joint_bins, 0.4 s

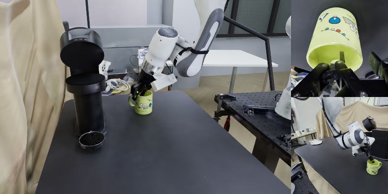R joints 4 39 -28 -121 -33 179 69, 601 -262 87, 28 -39 -88, 79 62 -2, 42. Camera 719 602 460, -16 -90 -39, -98 17 0

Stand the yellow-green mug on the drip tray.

126 128 130 128 128 127 126 127
